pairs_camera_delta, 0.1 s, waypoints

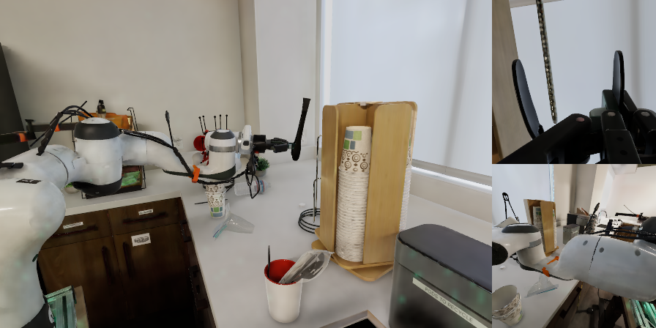R 190 -70 1006, 99 7 -8, 10 -36 93, 7. Camera 501, -5 -97 -25

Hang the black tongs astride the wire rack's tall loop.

position x=+13 y=+13 z=-8 rotation rx=+0.0 ry=+2.1 rz=+1.4 grip=-7
